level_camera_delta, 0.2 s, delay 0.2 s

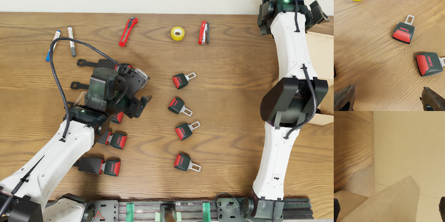R 469 579 475, 93 36 10, 35 -93 6, 95. L -60 656 290, 50 65 57, 75 -1 -66, 67. Camera 788, 3 94 33, 100 -3 0

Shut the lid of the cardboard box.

R492461424505516501500 L500500500500500500499
